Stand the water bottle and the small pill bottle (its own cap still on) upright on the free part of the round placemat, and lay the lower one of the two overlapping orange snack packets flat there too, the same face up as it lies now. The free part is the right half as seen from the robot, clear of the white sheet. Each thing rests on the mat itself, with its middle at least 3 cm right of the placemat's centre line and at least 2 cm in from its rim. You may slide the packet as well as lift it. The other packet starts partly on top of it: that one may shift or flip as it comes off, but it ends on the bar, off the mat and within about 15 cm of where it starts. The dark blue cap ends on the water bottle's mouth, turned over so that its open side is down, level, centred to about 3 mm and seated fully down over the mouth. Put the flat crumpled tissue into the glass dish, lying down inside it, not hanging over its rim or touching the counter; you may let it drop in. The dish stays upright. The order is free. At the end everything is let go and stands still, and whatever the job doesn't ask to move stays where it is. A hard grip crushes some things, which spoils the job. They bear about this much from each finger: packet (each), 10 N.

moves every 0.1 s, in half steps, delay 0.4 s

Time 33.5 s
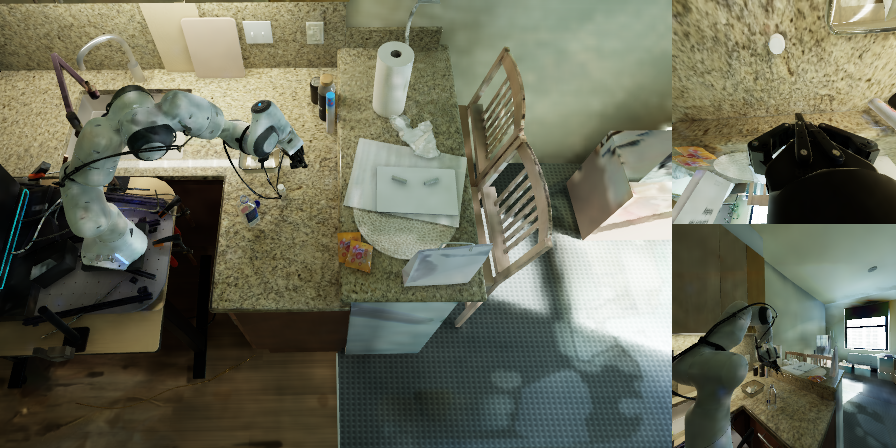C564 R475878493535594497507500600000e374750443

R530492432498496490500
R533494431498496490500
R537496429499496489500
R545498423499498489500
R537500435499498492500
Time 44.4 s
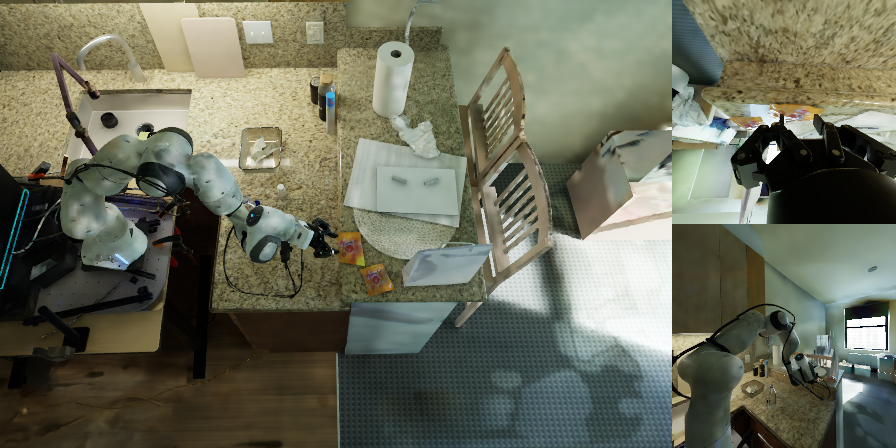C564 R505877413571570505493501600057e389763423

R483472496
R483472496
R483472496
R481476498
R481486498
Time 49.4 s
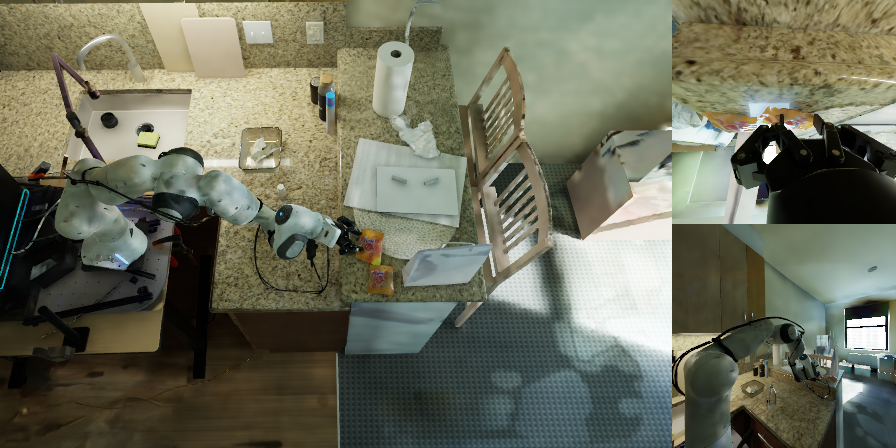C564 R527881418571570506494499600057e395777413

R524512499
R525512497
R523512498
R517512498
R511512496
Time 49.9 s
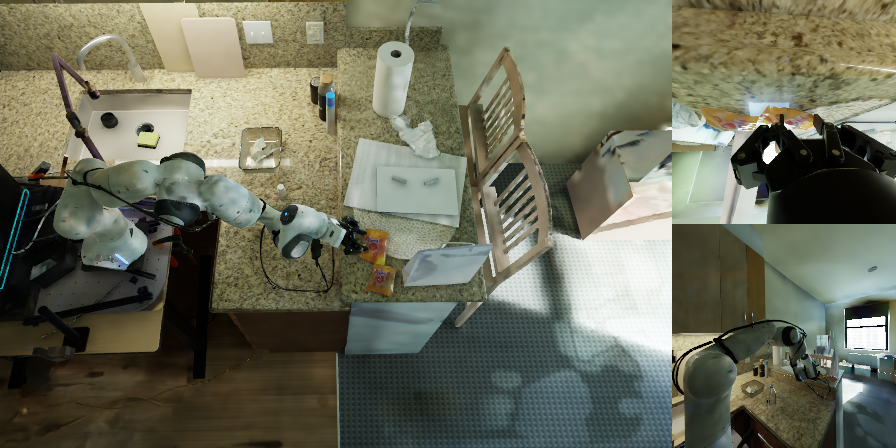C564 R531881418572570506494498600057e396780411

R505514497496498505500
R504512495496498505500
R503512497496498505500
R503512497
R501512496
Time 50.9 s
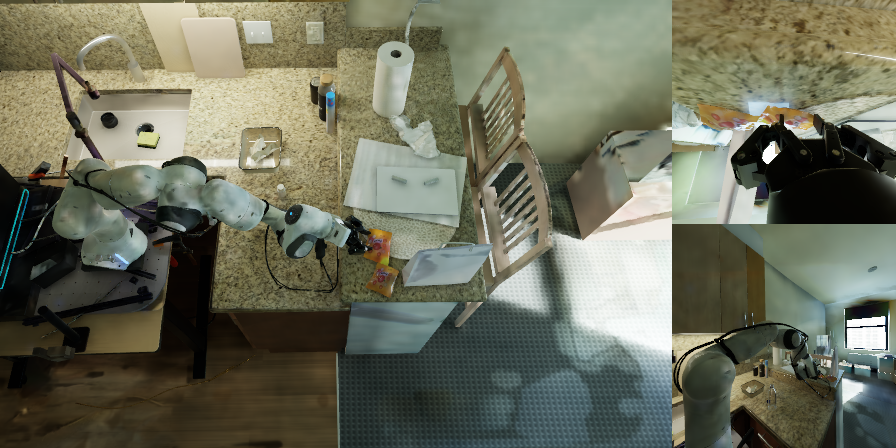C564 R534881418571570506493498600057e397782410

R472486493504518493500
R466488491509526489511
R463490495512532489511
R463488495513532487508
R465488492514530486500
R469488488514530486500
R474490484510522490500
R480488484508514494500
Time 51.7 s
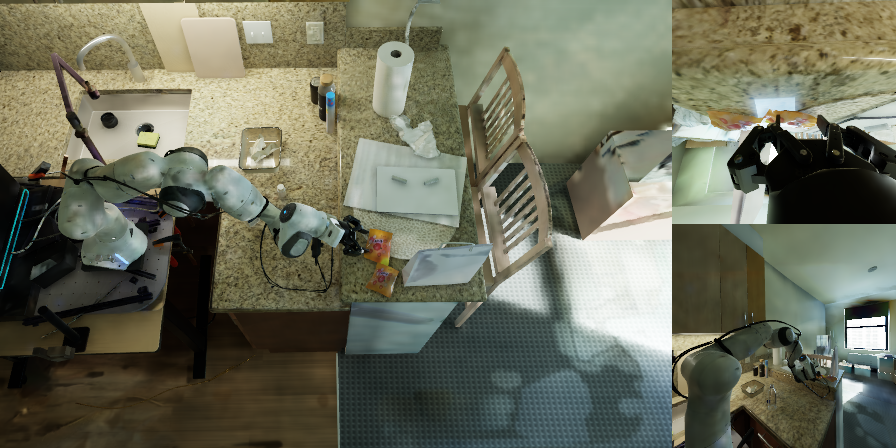C564 R532881418576565500503496600068e397782420

R485486483505510497500
R491484480505508497500
R491484482504506498500
R490486487504506498500
R490488490504504498500
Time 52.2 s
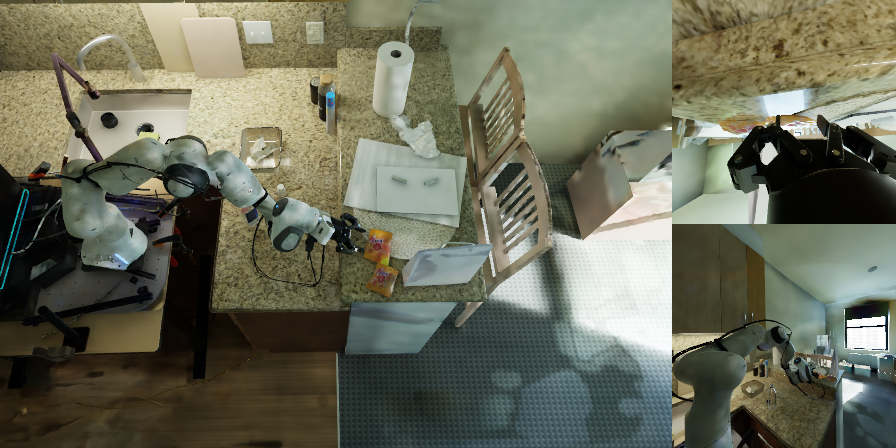C564 R528882419579561494514491599068e396783433

R491490495
R493492499
R493492502
R496492502
R499494502
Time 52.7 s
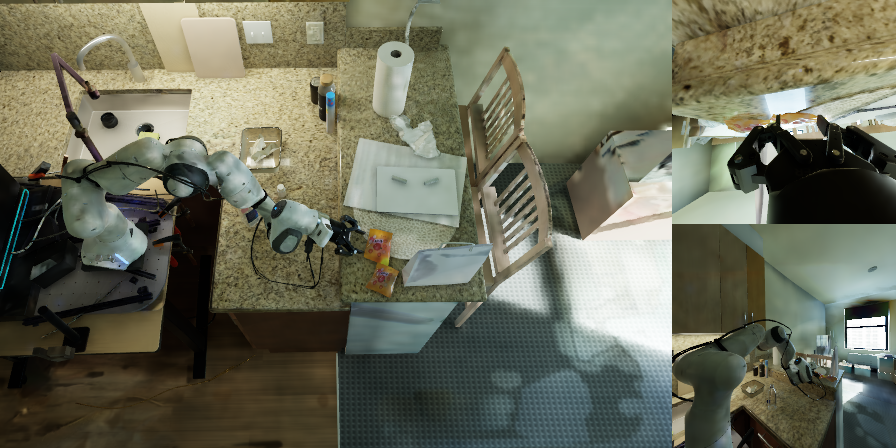C564 R528881416580560493516490598068e396783433

hold
hold
R501506498
R501506498
R501504498
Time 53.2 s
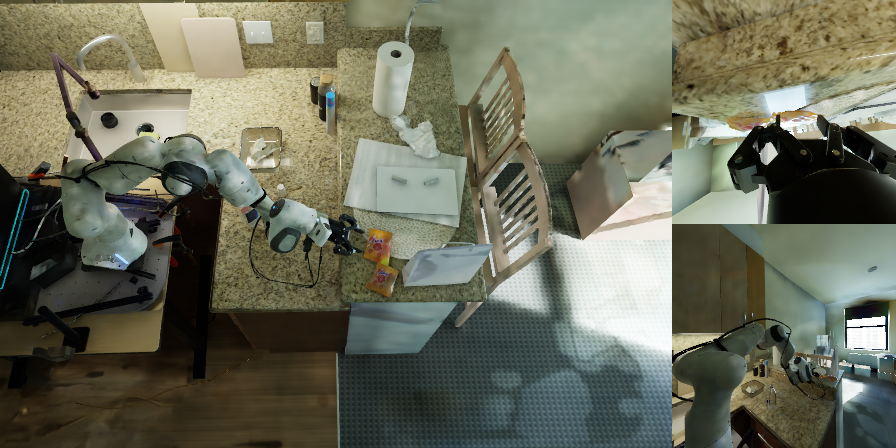C564 R527879416580560494517488598068e395782433

R503504500
R503504500
R503504500
R503504500
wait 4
R506506502
R509510502
R510514503
R513516503
R517520504
R519518502
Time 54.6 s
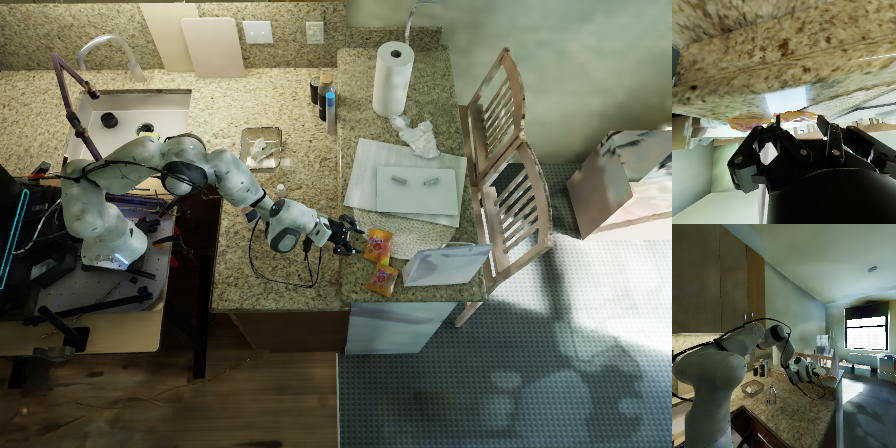C564 R527880416579560493517489598068e395781433

R522516502
R526512503
R526508500
R527506502
R530504501
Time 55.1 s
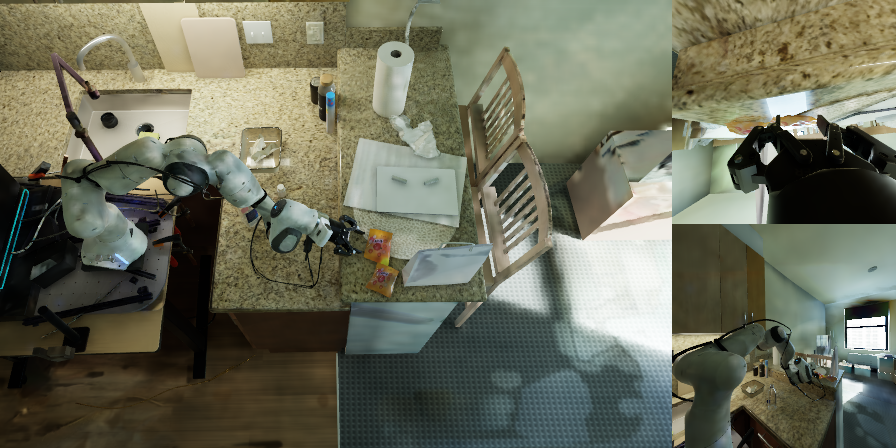C564 R527882417579561493517490598068e396783433

R527504502
R529504503
R529504503
R529504503
R529504503
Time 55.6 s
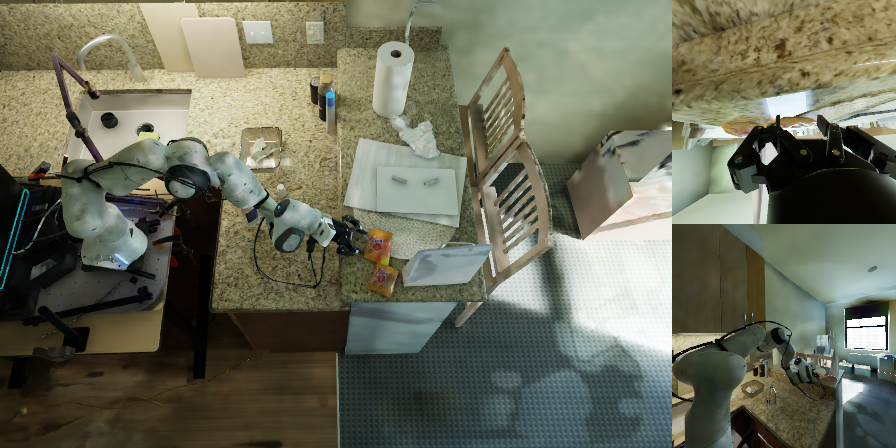C564 R530883417579561493517490598068e396785433

R530504504
R529506503
R529506503
R530508504
R527508504
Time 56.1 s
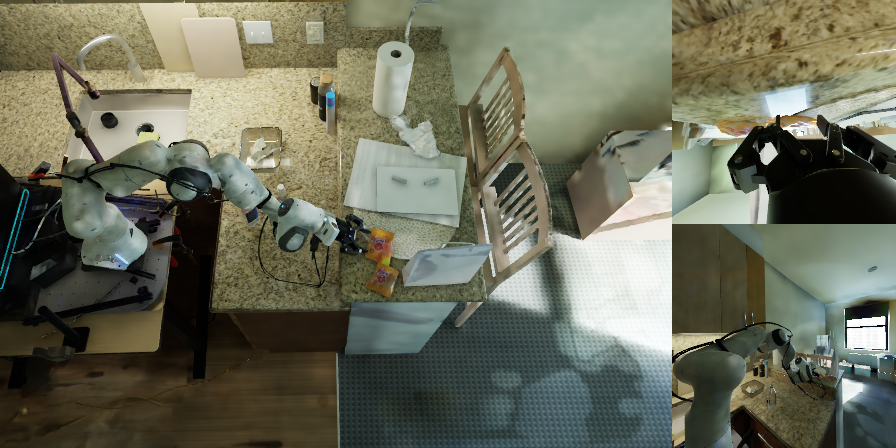C564 R533883418579561493517490598068e397787432

R529508503
R529510503
R527510502
R529510503
R529510503
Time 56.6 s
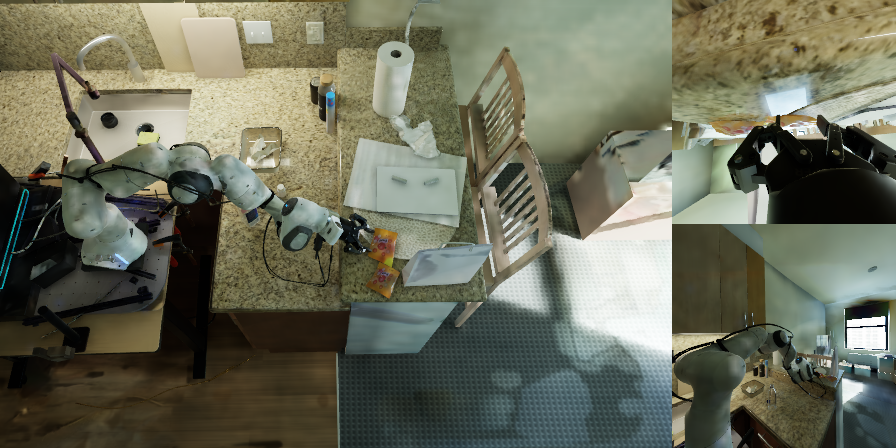C564 R536882418579561492517489598068e398789431

R527510502
R527510502
R529510503
R527510502
R527512502
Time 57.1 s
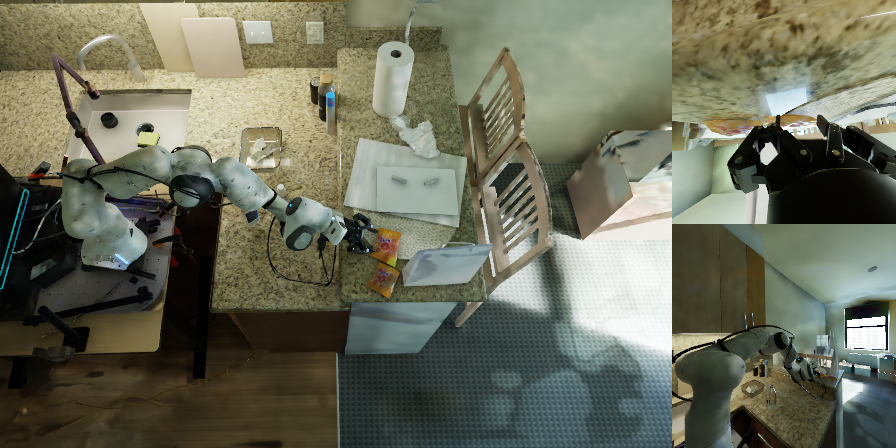C564 R540882418579561492518489598068e398792429

R527512502
R526512503
R522512502
R516512503
R510512503
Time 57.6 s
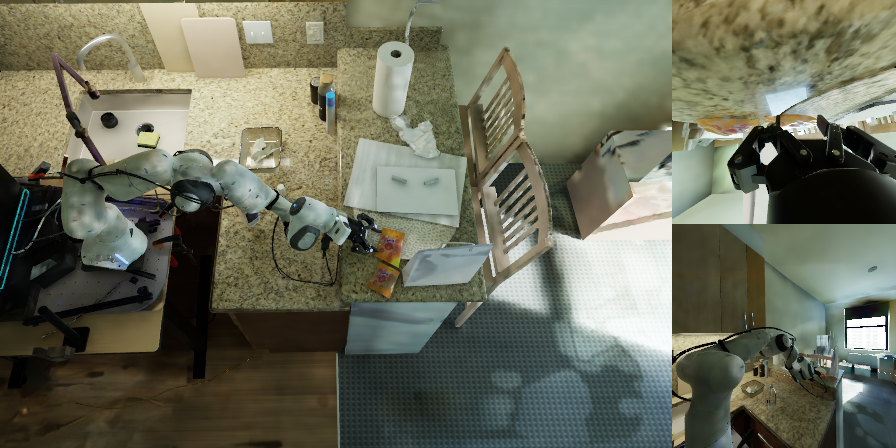C564 R543882418579561492518488598068e399794427

R507512504
R507512504
R507512504
R506512502
R503512503
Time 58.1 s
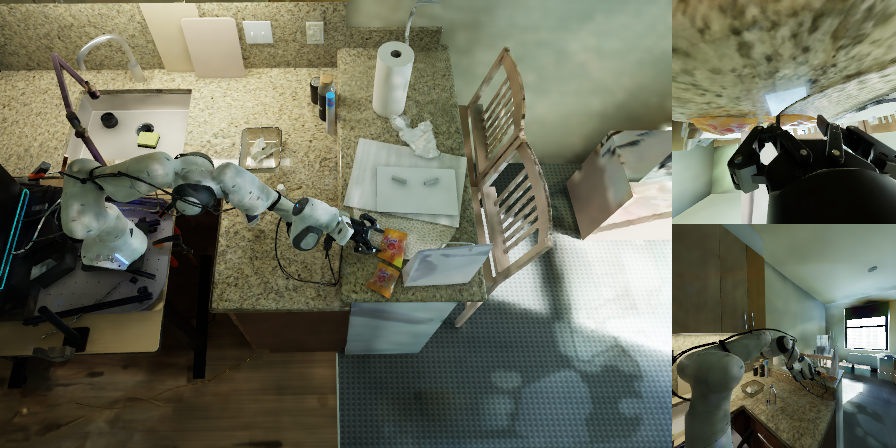C564 R545882418579560492518488598068e399796426

R500500500
R500500500
hold
hold
hold
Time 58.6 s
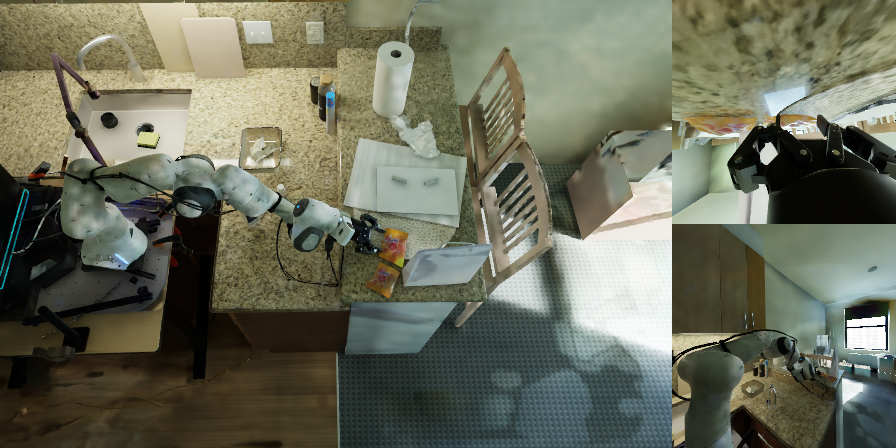C564 R546882418580560493517489598068e399797425

hold
R491488498
R484476497
R485464480499502502500
R489452463499506502500
R493458445496510505477
R499470435492514509477
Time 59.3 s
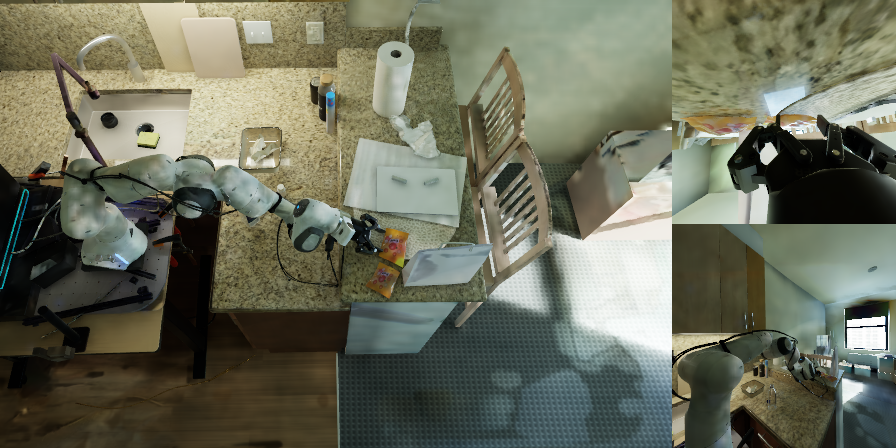C564 R546882418580560493516489598068e399797425

R502482434490518510462
R507486441490518510472
R509486458493514505482
R509490466495514503475
R510492472497514500483
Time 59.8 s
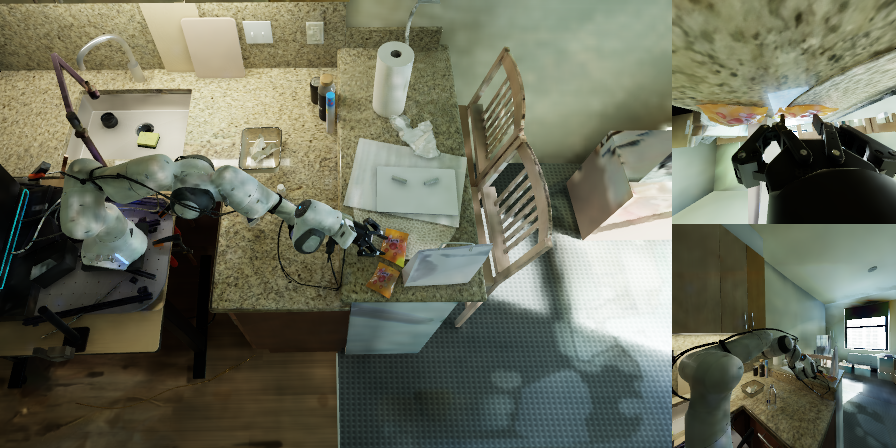C564 R547879411578561489521491597049e399795423

R513494475498514499485
R514494480498514499495
R511492486501512498500
R513490487500510497491
R513490487500510497491
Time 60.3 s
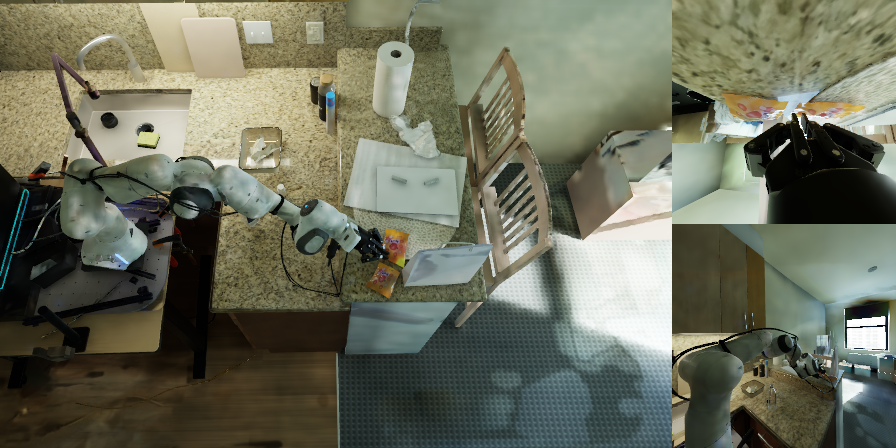C564 R548878402574564480527499596011e399795422

R514490483500512497493
R512490489501510496500
R509488495504508495500
R508488499504506495500
R506488499504506495500
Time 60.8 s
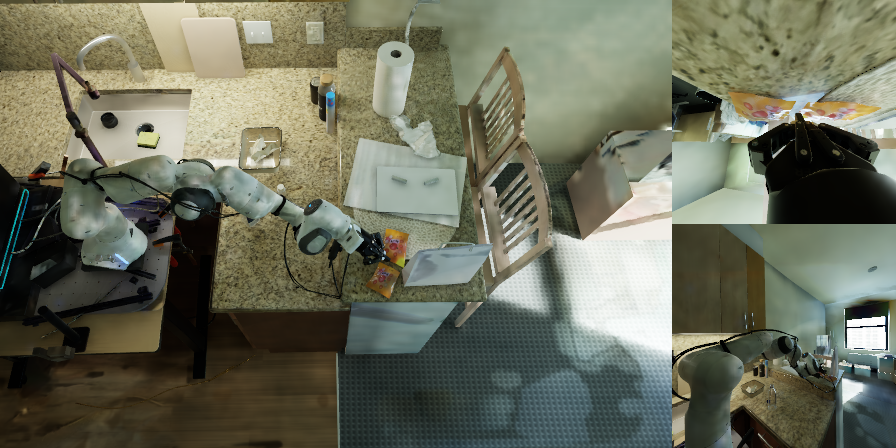C564 R549879399572565476530502595000e399798422

R507488498504506495500
R504488498504506495500
R504490498504506495500
R502494501
R502496504
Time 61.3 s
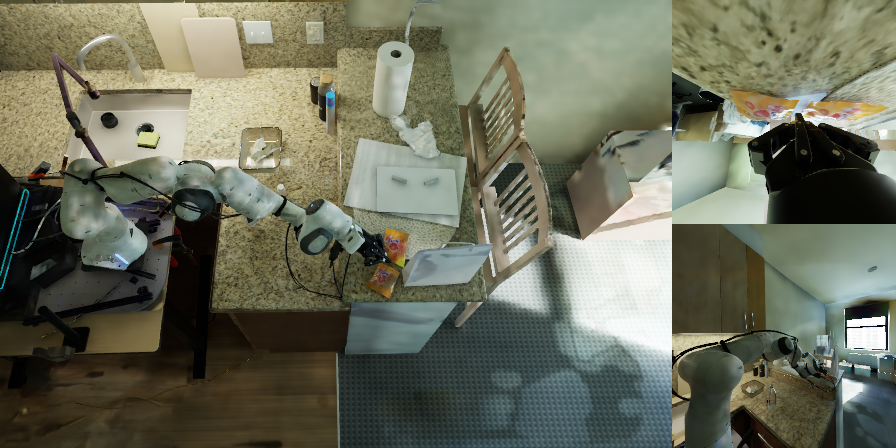C564 R549879398571565475532502595000e400799422

hold
hold
hold
hold
hold
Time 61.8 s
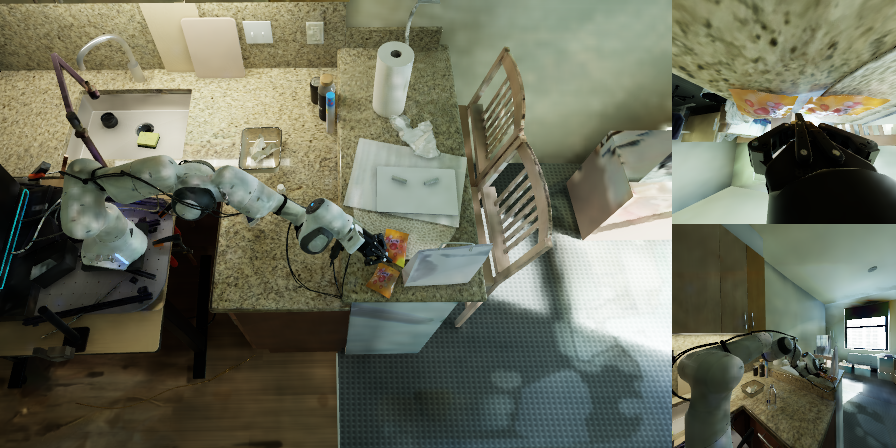C564 R550878398572564474534500594000e400799423

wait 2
R500506497500504500500
R501512496500510500500
R501516496497512500500
R502520501497512500500
R502522504499510502500
R503516503499508502500
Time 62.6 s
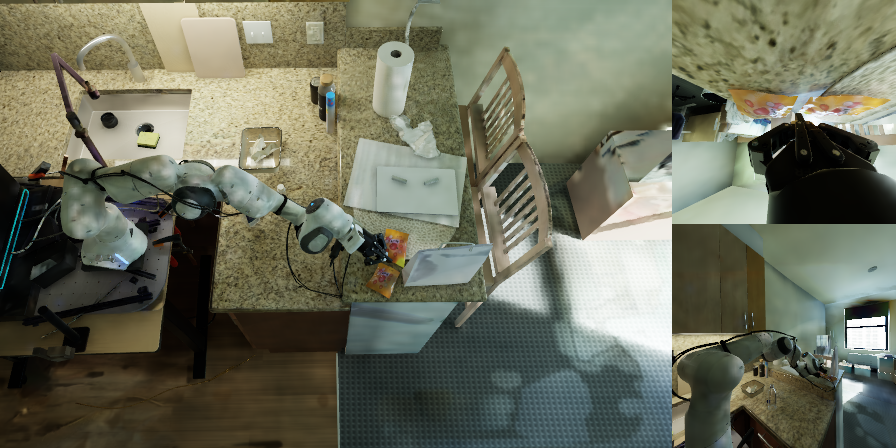C564 R550878398572564473535500594000e399800423

R503514497
R502514494
R504514495
R504514498
R506510502
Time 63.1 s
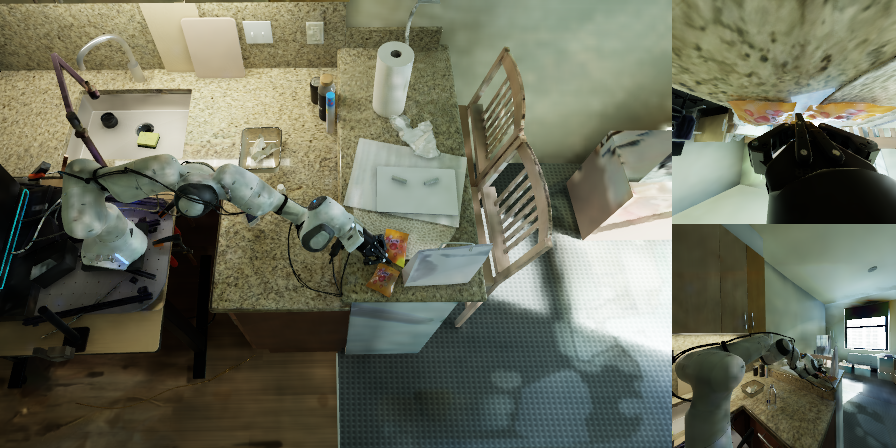C564 R550881398570564469541500591000e399803425

R508508506
R508506509
R508504512
R510504513
R510502513
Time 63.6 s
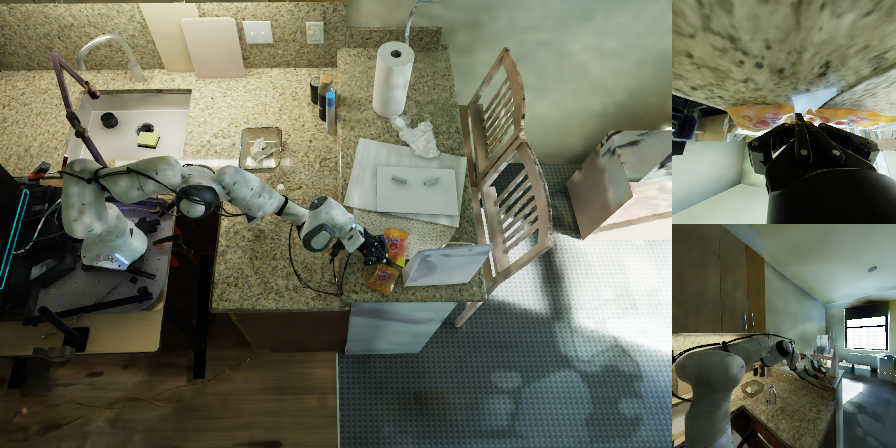C564 R551883399570564468541501591000e399806425

R510502516
R510504516
R508504512
R505504509
R503506505
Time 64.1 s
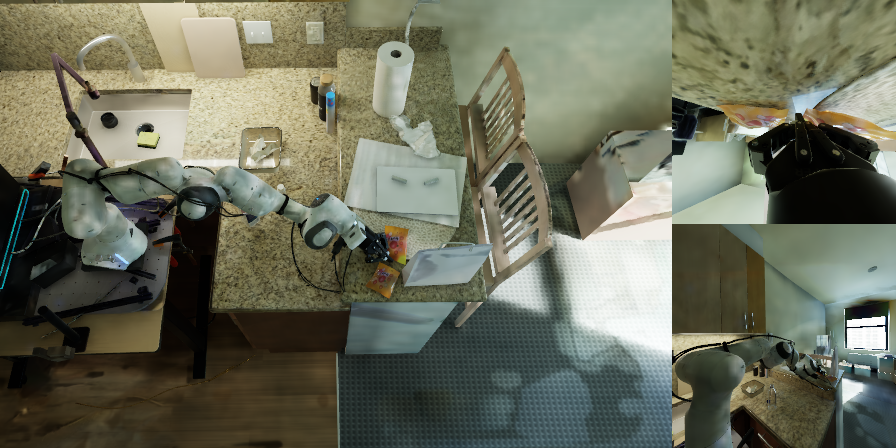C564 R552883401569564467542501591000e399808425

R502506501
R501506498
R500506497
R500506497
R500506497
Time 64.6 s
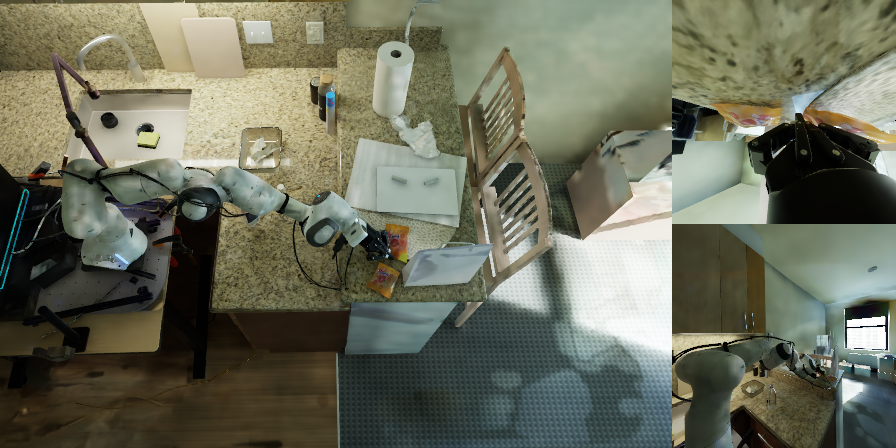C564 R553883403570564467542501591000e399810425

R500506497
R500504497
R498504499
R498504499
hold
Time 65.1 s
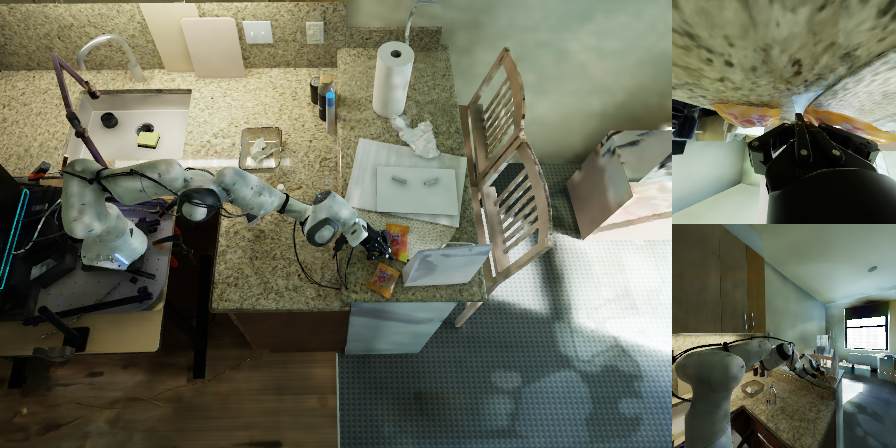C564 R553883403569564467542501591000e399810425

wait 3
R497496497
R495492493
R492486491
R489480491
R474456494
R460432498
R438426519502504501514
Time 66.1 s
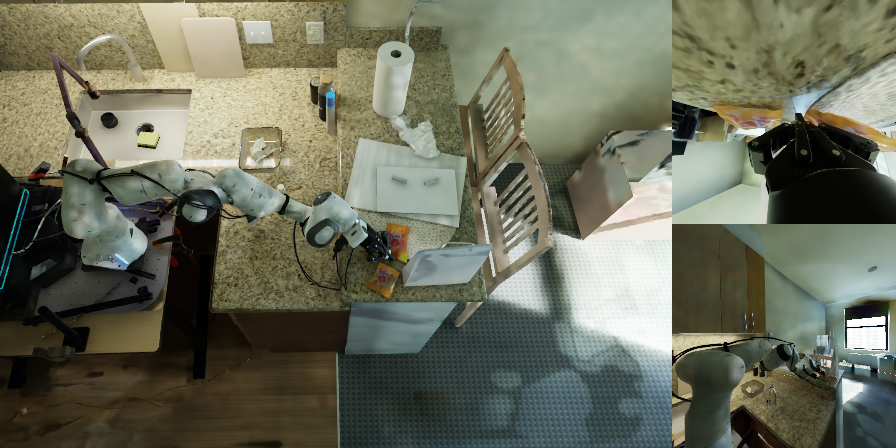C564 R553884402569564467542501591000e399811424

R417430535501510506507
R398438549501514506500
R389454557502516507504
R383466554503518505507
R381476550505518504500
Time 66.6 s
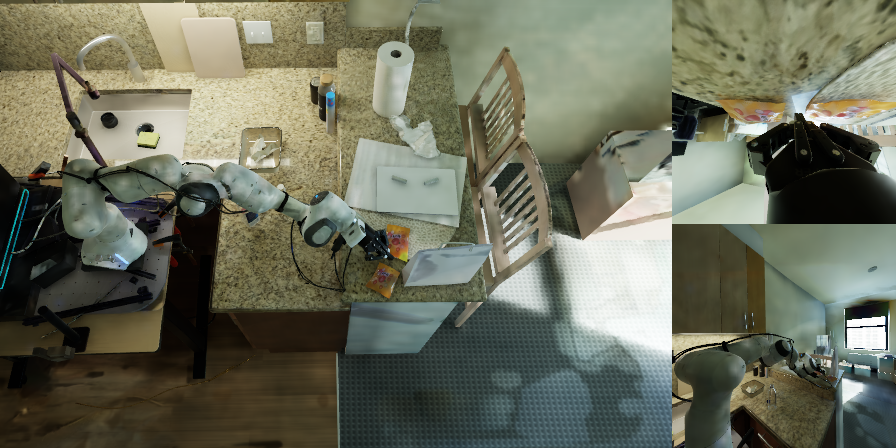C564 R551879402570564468542499591008e399804429

R402478528505516504500
R403476527505514504505
R405474528503514503505
R400470534504516501500
R413470527504514501500
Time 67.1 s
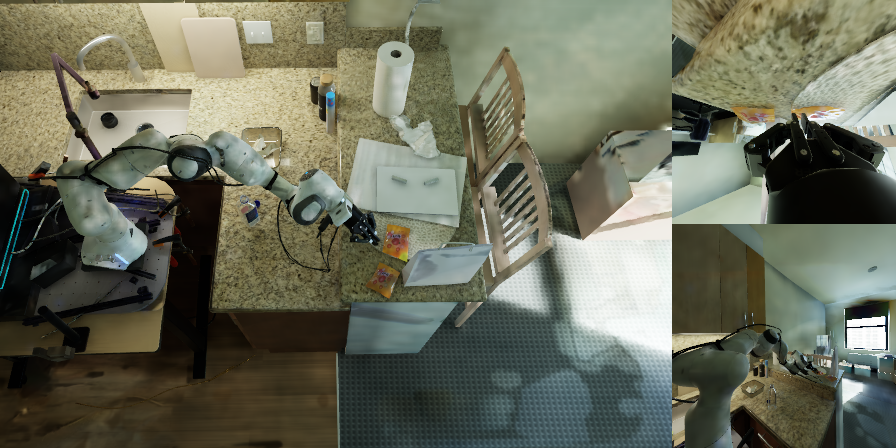C564 R538876416565566463549501587014e393790447

R409472532506514502505
R407472532505514504505
R401472536505514504500
R413470527505514504500
R409472529505514504500
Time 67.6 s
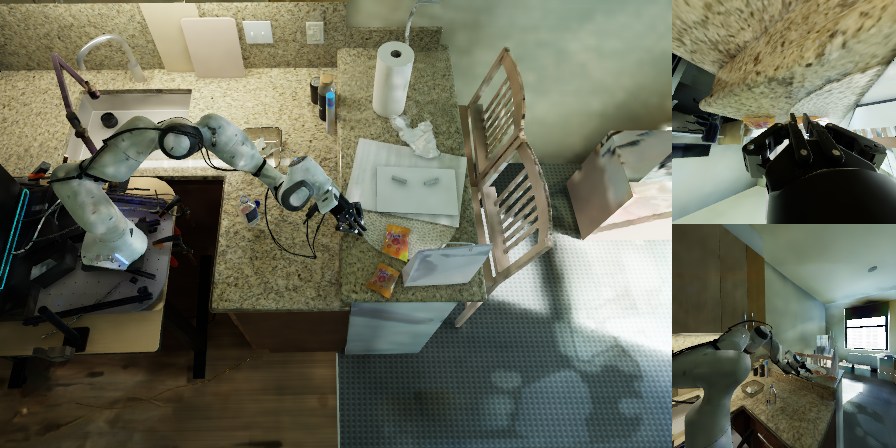C564 R526877426562567460554500584019e385784459

R407472532505514504500
R400472537505514504500
R412474526506512502500
R409474529506514502508
R406474529506514502508
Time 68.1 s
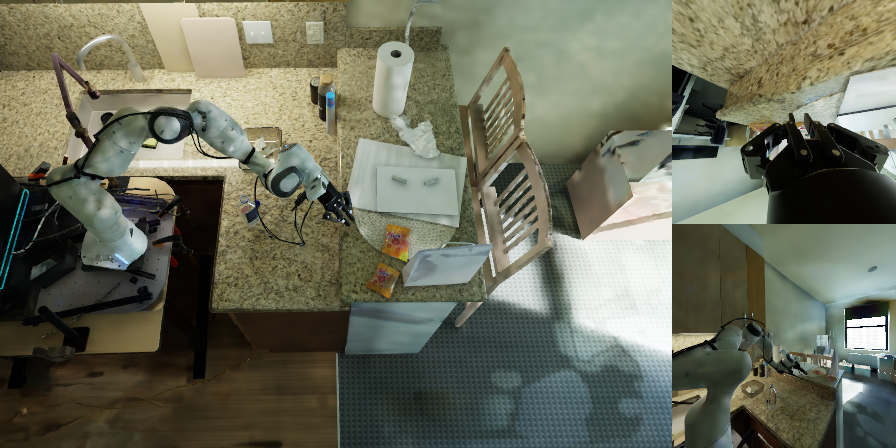C564 R516877436559568457558500581024e377781469

R403474534505514504506
R414474526505512504500
R412476529506512502500
R409476529507514504500
R403476534507514504500
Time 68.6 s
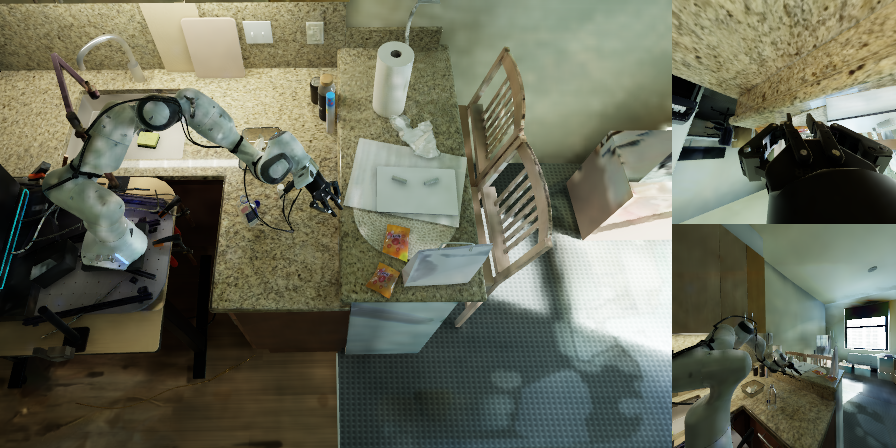C564 R504876445556569455562500578032e368778477

R416476524507512504500
R412478526507512504508
R409482526507514504508
R404484532507516504506
R417482523507514504500
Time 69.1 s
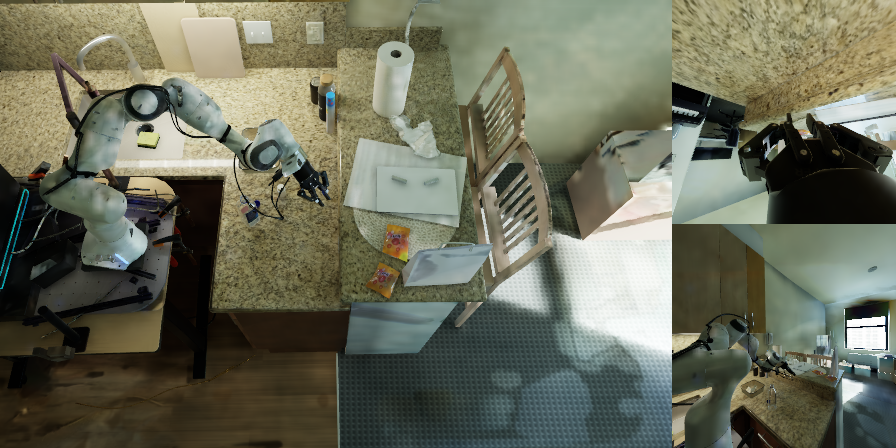C564 R493876456554570453566501575032e358775483

R413484527506514505504
R413488527506514505500
R407492532507514504500
R420490522507512504500
R419494524507512504505
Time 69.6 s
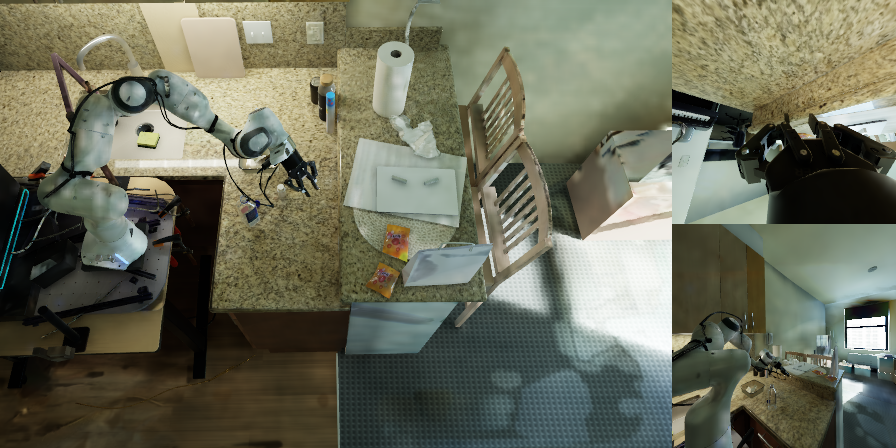C564 R481877466551571451569500572041e348773487

R416500524507514504505
R412504529507516504500
R424502521507514504500
R425516522508514506505
R428528521508514506505
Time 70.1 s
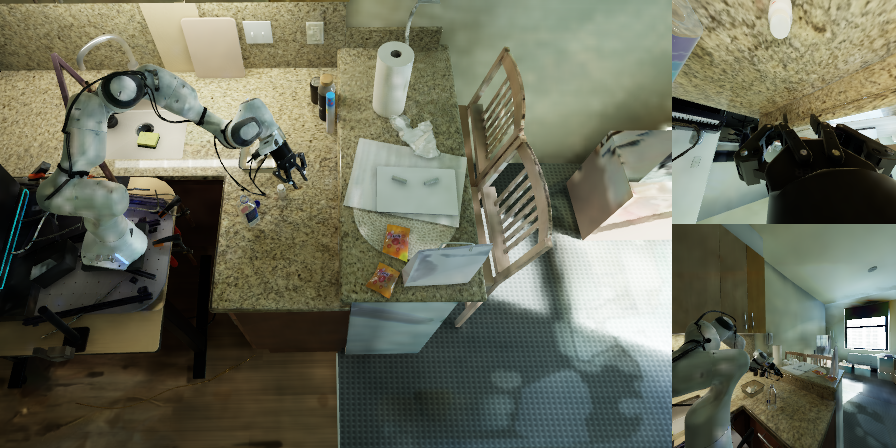C564 R470879476548572449572501569047e340772490

R426540525508516506500
R441528519507514504500
R451532519506512502500
R459534516504512501500
R464538512503512500500
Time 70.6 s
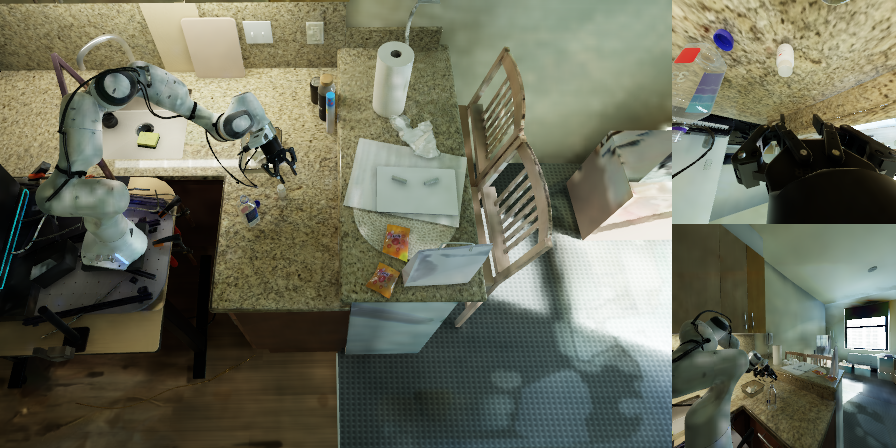C564 R459883484543573448576501565054e334773491

R470536509503510500500
R478528505503510500500
R483520502501508498506
R487512500501508498506
R488508498503508500500
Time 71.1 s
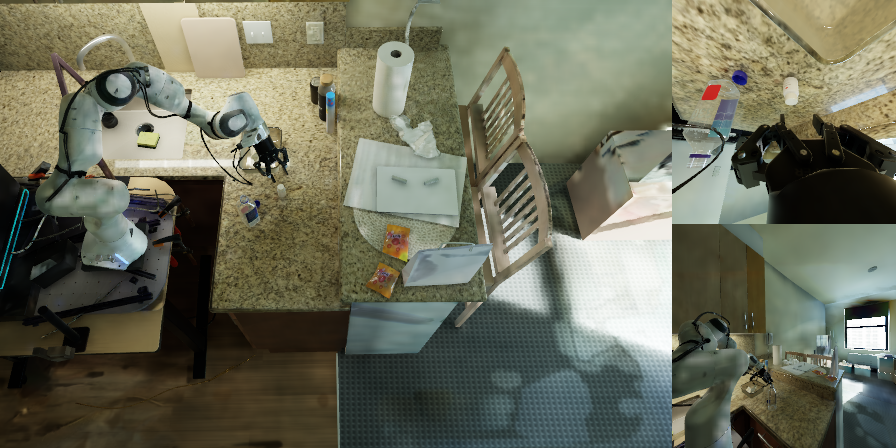C564 R450892490539576447579501561054e332775493

R490506497503508500500
R490504497503508500500
R490504497503508500500
R491504495503508500500
R495500493503506500500
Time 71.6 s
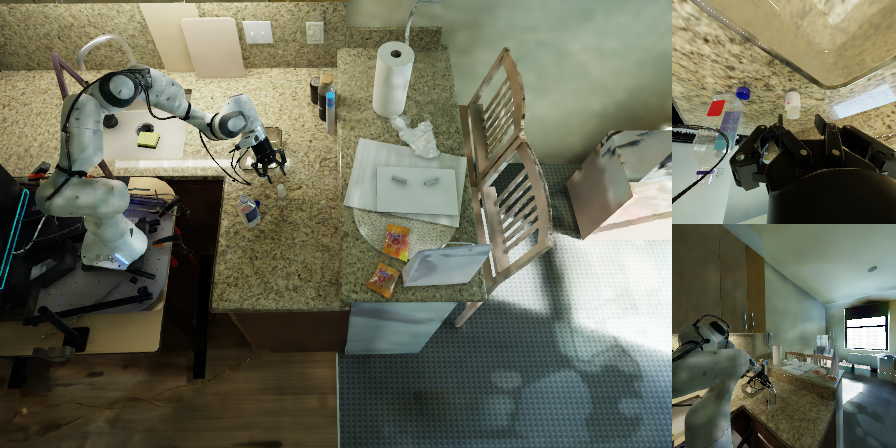C564 R446898492538575447581501559061e332779494

R498494490503506500500
R499490489503506500500
R499488489503506500500
R499488489503506500500
R499488489503506500500
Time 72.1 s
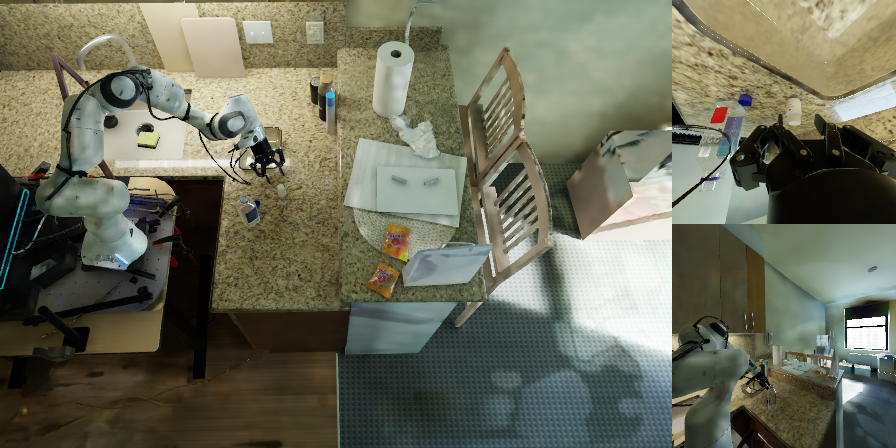C564 R445901494537576446581501558061e332780494

R500488490
R499488492
R498490493
R494492498
R493494499
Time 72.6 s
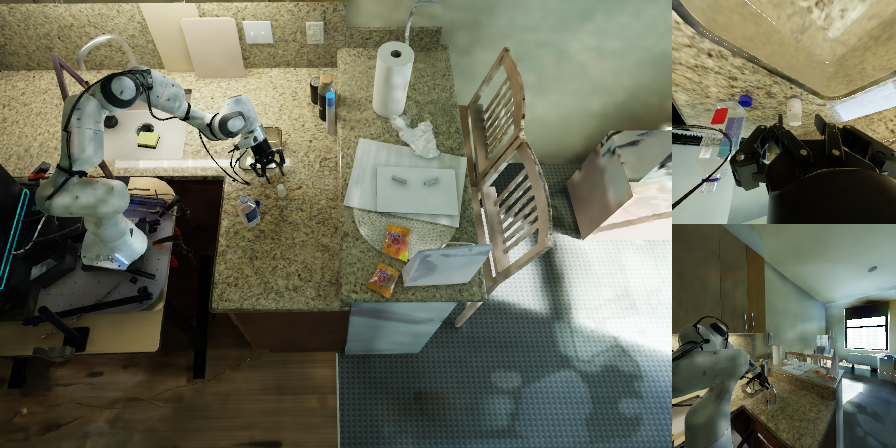C564 R445901493537576446582501557061e332781494

R491496498
R493498496
R494500498
R496502499
R497502500
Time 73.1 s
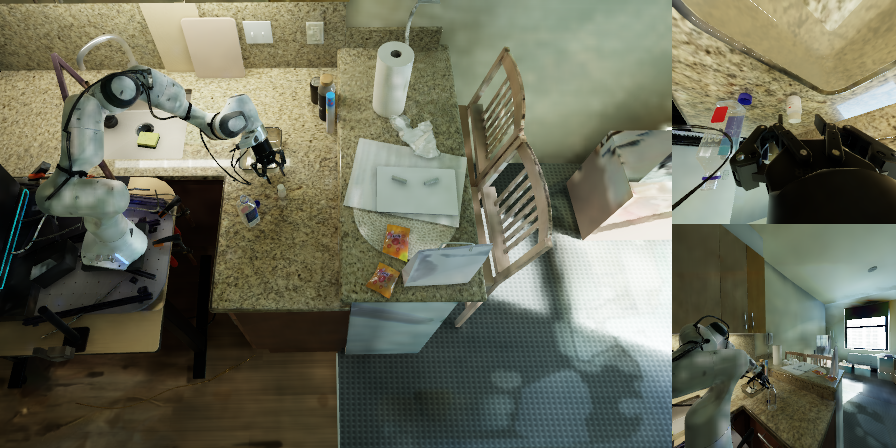C564 R446899493536576446583500556061e332780494

hold
hold
hold
hold
hold
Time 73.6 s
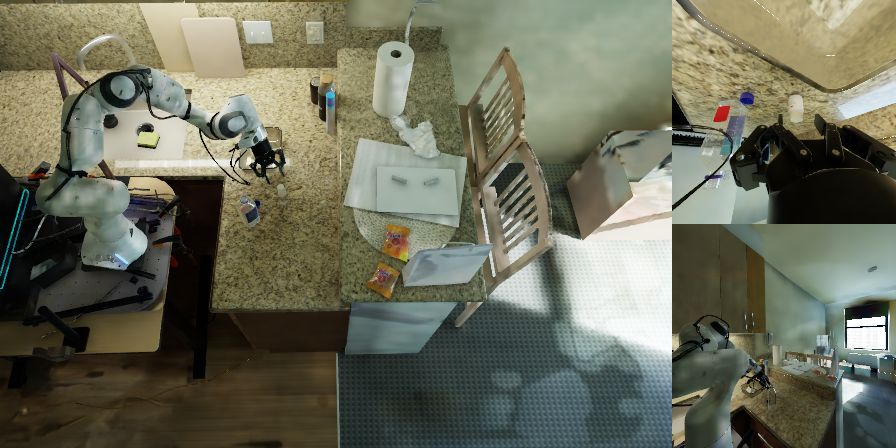C564 R445899492535576446583500555061e332779494

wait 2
R512514489
R519528480
R521528481
R526534477
R529536480
R525532485
R527532486
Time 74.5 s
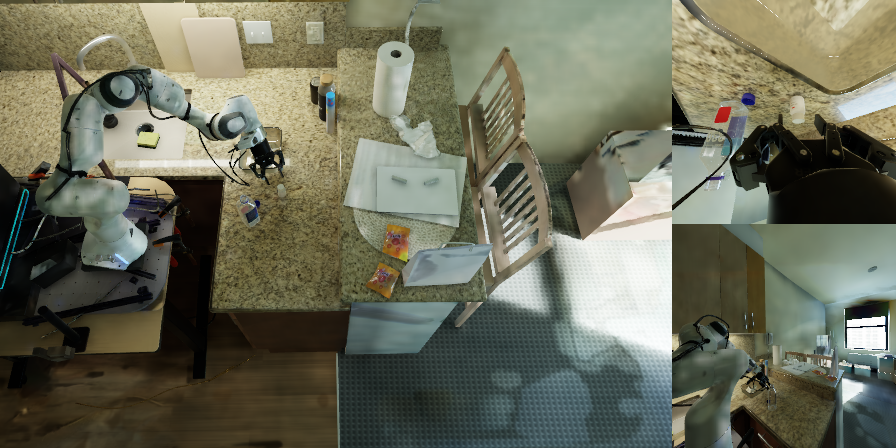C564 R444900491535577446583501555061e332779494

R526532487
R527532489
R525526492
R525526492
R525526495
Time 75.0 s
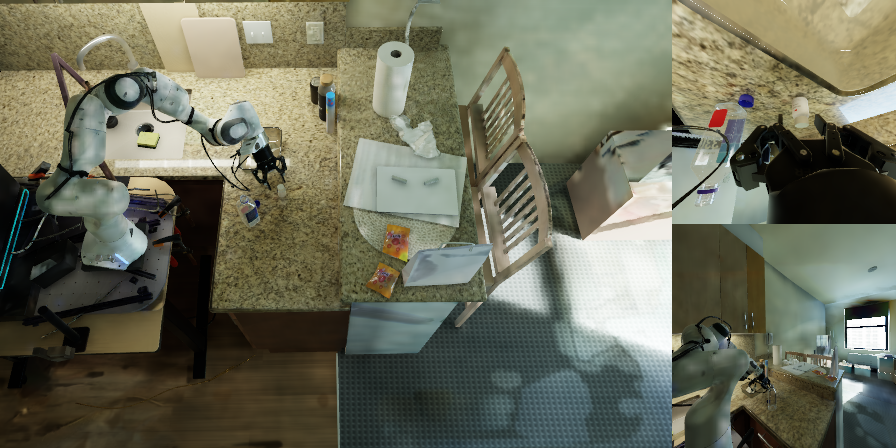C564 R446904488535577446584501555061e335781494

R526528493
R526530493
R525526495
R524522499
R523520503
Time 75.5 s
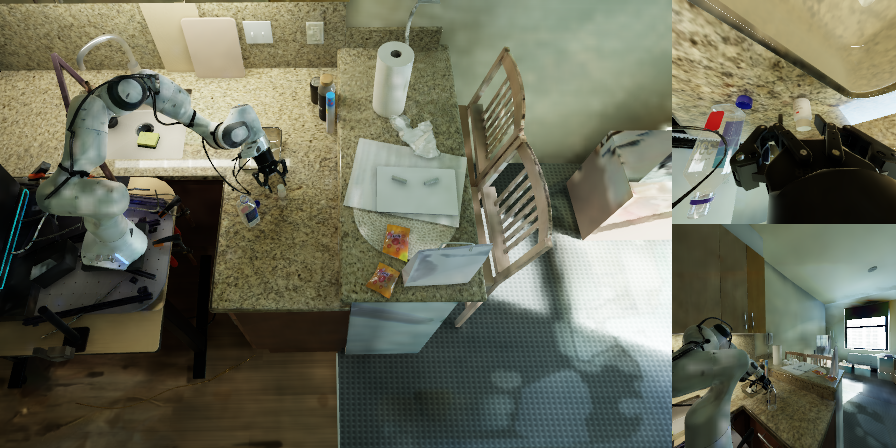C564 R447906486535577446584501555061e336782494

R522518505
R522516505
R523516503
R522516502
R516512500
